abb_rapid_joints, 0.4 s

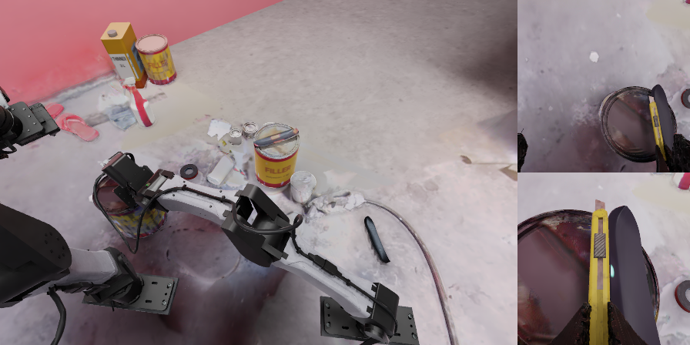R joints 70 158 140 -21 11 6, 269 371 251, 44 65 -62, 84 -54 4, 13. L joints 41 74 84 -68 -3 -6, 222 493 465, 35 39 -85, 75 -66 0, 93. Camera -84 -40 868, 57 7 -82, 12 -99 0
T_ROB_R: MoveAbsJ [70.2,157.7,139.9,-20.8,11.2,5.7], vmax, fine, tool0;
T_ROB_R: g_MoveTo 12.9;
T_ROB_L: MoveAbsJ [41.4,73.8,83.7,-67.9,-3.5,-6.2], vmax, fine, tool0;
T_ROB_L: g_MoveTo 93.3;

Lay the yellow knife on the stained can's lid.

T_ROB_R: MoveAbsJ [70.6,157.5,140.0,-20.4,7.5,5.8], vmax, fine, tool0;
T_ROB_R: g_MoveTo 0.0;
T_ROB_L: g_MoveTo 93.5;
